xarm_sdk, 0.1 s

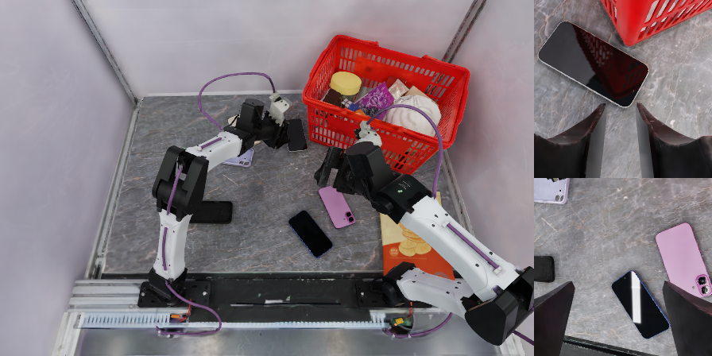R 262 -134 223, 72 26 -64, -1 -92 -39, 83. L 490 -15 93, 48 -72 -50, -79 -60 10, 26. Camera -155 11 968, 49 3 -87, 1 -100 -3
right.set_servo_cartesian([261.6, -133.7, 222.8, -148.7, -41.6, -22.6])
right.set_gripper_position(850)
left.set_servo_cartesian([490.3, -15.3, 92.9, 169.0, -59.4, -43.5])
left.set_gripper_position(265)

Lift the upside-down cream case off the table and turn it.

left.set_servo_cartesian([530.5, -37.0, 86.3, 184.4, -69.4, -68.3])
left.set_gripper_position(242)
